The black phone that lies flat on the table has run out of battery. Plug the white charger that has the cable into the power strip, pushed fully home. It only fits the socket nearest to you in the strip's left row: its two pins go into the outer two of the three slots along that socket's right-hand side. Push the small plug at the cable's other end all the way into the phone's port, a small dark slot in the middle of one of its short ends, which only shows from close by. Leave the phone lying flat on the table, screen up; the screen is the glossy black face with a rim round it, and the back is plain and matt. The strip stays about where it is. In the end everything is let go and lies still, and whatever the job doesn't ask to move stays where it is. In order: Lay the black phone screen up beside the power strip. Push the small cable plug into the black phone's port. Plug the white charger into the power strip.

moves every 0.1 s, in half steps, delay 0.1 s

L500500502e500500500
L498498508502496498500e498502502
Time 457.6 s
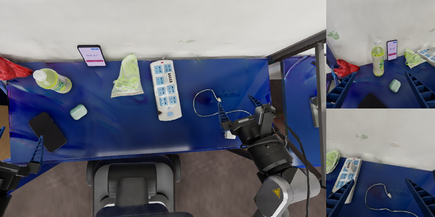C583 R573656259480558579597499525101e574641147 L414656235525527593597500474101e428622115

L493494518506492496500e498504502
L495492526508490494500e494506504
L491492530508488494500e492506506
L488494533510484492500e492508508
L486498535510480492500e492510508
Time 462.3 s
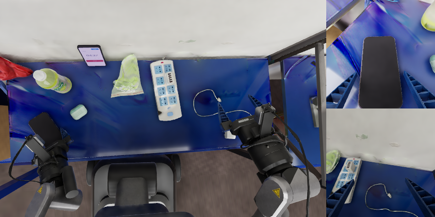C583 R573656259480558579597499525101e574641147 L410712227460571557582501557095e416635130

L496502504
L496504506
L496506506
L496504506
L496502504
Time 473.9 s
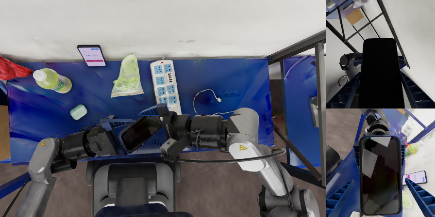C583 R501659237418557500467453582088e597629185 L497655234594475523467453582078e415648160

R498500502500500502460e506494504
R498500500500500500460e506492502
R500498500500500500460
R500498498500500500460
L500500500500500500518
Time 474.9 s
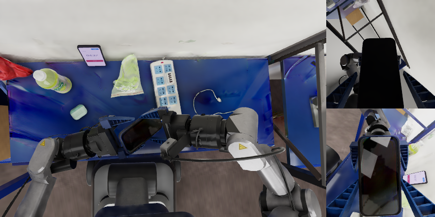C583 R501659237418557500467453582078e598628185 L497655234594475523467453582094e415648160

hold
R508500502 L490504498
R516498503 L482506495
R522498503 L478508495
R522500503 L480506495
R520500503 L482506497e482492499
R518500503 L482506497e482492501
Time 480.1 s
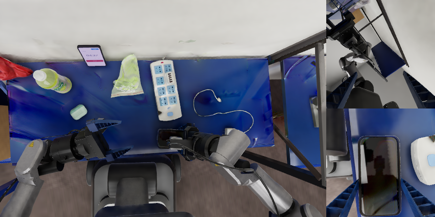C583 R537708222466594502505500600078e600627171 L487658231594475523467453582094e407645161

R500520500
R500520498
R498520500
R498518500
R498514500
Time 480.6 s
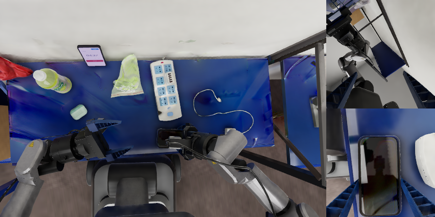C583 R537713222466594502505500600078e599628171 L487658231594475523467453582094e407645161

R500506500500500498516
R500502500500500498515
R500500500500500500513
hold
hold
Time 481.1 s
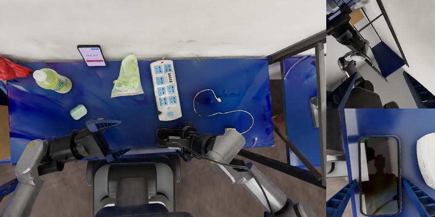C583 R537714222466594502505500600092e599628171 L487658231594475523467453582094e407645161

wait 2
R500476500
R500450500
R500452502
R502468502e517478515
R502460500500500498460e521472517
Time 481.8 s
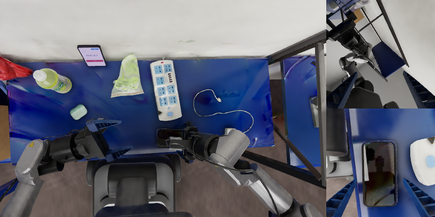C583 R537706222466594502505500600092e601626172 L487658231594475523467453582094e407645161

R500444500500498498460
R498462502502498500472
R502488504502500500491
hold
hold
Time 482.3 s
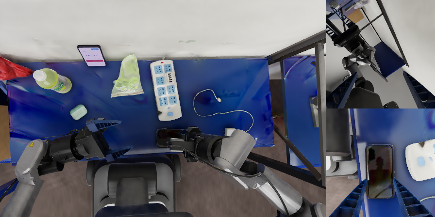C583 R537699222466594502504500600051e604622175 L487658231594475523467453582094e407645161

hold
R508504508e500500504
R525514527498508496500e499498512
R554524553496516492500e501498524
R577530574496524490500e500494534
R596530593497530488500e500492540
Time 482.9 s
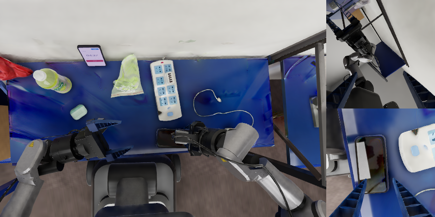C583 R546704230471596502515502599051e604621179 L487658231594475523467453582094e407645161

R607522603497536488500e500490546
R613512608500538490500e500488546
R613504604502540492500e500486544
R606496593502538496500e498486542
R590488580502534498500e498486538
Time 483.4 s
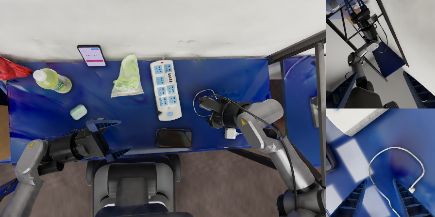C583 R573707255479597509547502588051e604618188 L487658231594475523467453582094e407645161

R569486561502526498500e499488530
R540490538502516498500e499492518
R515496517502506500500e500498506
R504498504
hold
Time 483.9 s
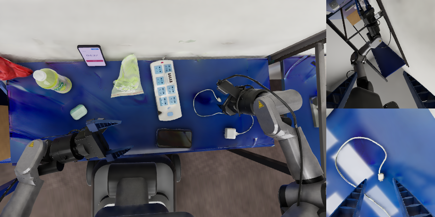C583 R583705263481597513558500582051e604617193 L487658231594475523467453582094e407645161

hold
hold
L506504496504502504500e498500502
L522514491517504515500e500500508
L543528484535508526500e501504518
L557542481548512534500e501504528
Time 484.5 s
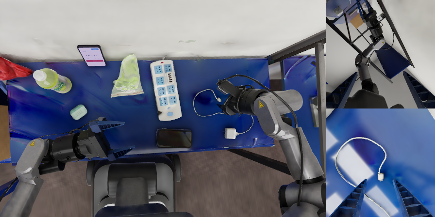C583 R583705263481597513558500582051e604616193 L492661230597482518475440576094e407645163

L561552481562516539500e502504536
L559558483572518542500e502504538
L551560490578518542500e502504538
L542558496578520538500e502502538
L532550506574520534500e504502538
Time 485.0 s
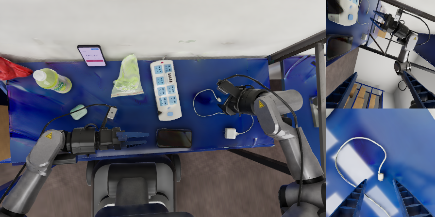C583 R583705263481597513558500582051e604616193 L506679227598517501517403515094e408646172

L523540511567520529500e504500532
L515528513551516520500e503500526
L512516511531508512500e501500516
L506506504512504505500e502500506
hold
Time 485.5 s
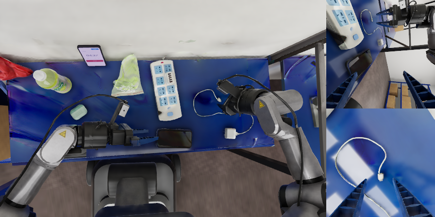C583 R583705263481597513558500582051e604616193 L509684229595530500530406482094e408646177

hold
hold
hold
L504502496504502502500e502500500
L515514489516510507500e504500510
L531528479529522513500e509500526
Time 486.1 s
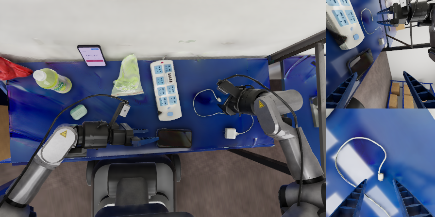C583 R583705263481597513558500582051e604616193 L510685228594533499531408476094e409646180

L541542474543532522500e512500541
L543548472555538525500e516498547
L541548474565546525500e515496553
L537548478571550523500e517494557
L535542488573552520500e519490557
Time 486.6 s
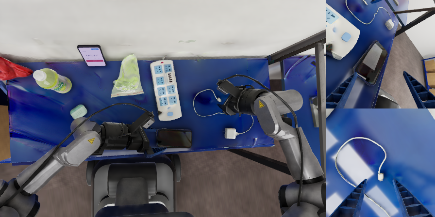C583 R583705263481597513558500582051e604616193 L519698223582556491530443423094e412646190

L528538491571550517500e519488553
L524528499567546515500e518488549
L520520499555542513500e516488541
L516510501542532508500e515490531
L510504500526520503500e507494518
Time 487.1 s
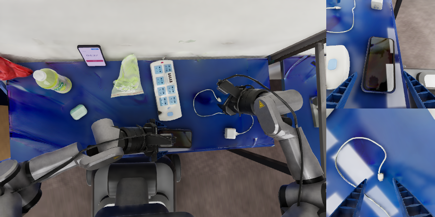C583 R583705263481597513558500582051e604616193 L525705223571570497499496400094e416643201

L504502498510508500500e502498508
hold
hold
hold
hold
R502510500502496500479 L502506498
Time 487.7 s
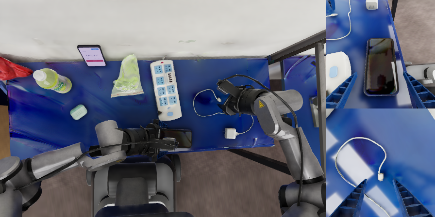C583 R583705263481597513558500582051e604617193 L525705223571571497496500400094e417643203

R502516500502494502479 L506512498
R502520498500496502488 L508512496
R500518500 L508512496
R498516500500498502500 L508512496
R496514502 L508512496
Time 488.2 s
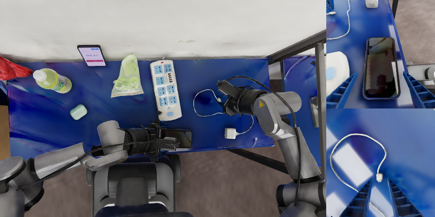C583 R584709263480597513555500584030e603618193 L527708223571571497496500400094e418643202

R496514500 L508510496
R496512502502498500500 L508508496
R498510500 L506508496
R498510498 L506506496
R498510498 L506506496
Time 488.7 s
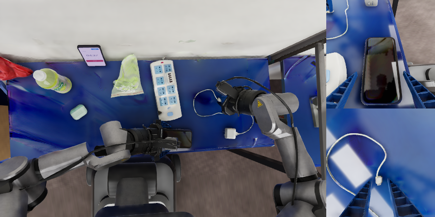C583 R584712264479597514554499584030e602619193 L528710222571571497496500400094e420644202

R496508500 L508506496
R496506500 L506506498
R496506502 L506506498
R498508502 L508506498
R498506502 L508506496
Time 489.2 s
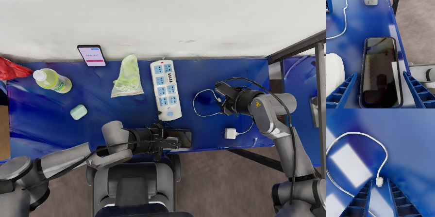C583 R584713264479597514554499584030e601620193 L530712222571571497496500400094e422644202

R498504500 L506504498
L506504498
L506504498
L508504498
L506504498
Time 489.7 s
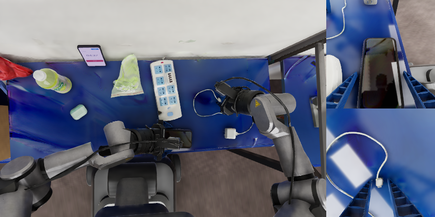C583 R583714264479597514554499584030e601621193 L531713222571571497496500400094e423645202

L504502498
hold
hold
hold
R498500500500498500470 L502500498500500502460
R498500500500498500470 L502500498500500502460
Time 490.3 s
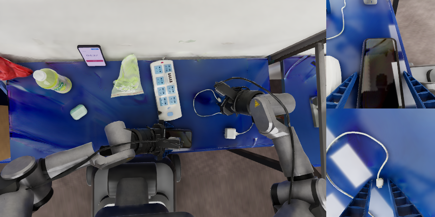C583 R583714264479597514554499584017e601621193 L532713222570571497496500400081e424645202

R500500500500500500484 L500500500500500500460
R500500500500500500488 L498500502500498500460
R500500500500500500488 L498500500500498500460
R500500500500500500488 L500500500500500500460
R500488500 L500490500
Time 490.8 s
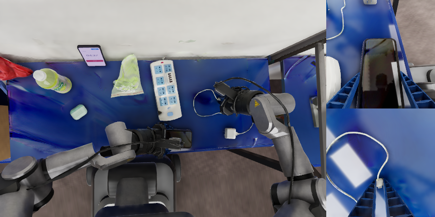C583 R583714264479597514554499584013e601620193 L532713222570571497496500400078e424645202

R500476500 L500480502
R502470500 L502472502
R502470500 L504470504
R502470500 L502470504
R500470500 L502472504
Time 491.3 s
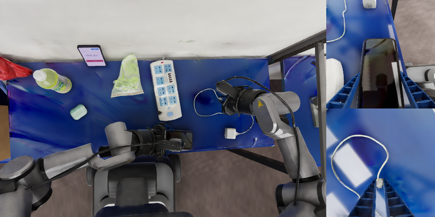C583 R583707264479597514553499585013e603618193 L531708221570571497496500400078e423645202

R500482500508462494490 L502482504
R500494500517422489490 L504492502
R500500498519412487490 L502496502
R500500498519412487490 L502496502
R500500498519410487490 L502496502
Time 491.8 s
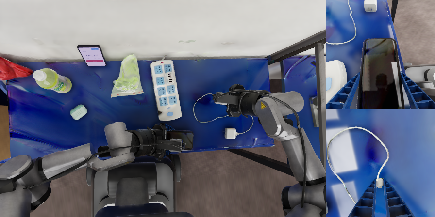C583 R583705264479597514493484598013e605615192 L531706221570571497496500400078e422644203

R500498500519410489490 L502496502
R500498500519412489490 L502498502
R504500500519412487490
R502500500519412487490
R502498502521412487490
